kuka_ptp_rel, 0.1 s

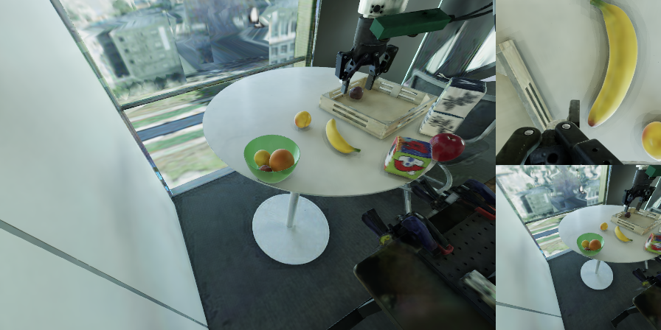R joints 6 -1 0 -130 0 129 24, 508 55 183, -1 -1 -100, 31 95 -1, 66. Camera 153 539 448, 65 -26 -71, -44 -90 -8

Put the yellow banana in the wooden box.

PTP_REL {A1 0.08, A2 1.03, A3 0.01, A4 -0.35, A5 -0.04, A6 1.39, A7 0.94}
GRIP(65.6)
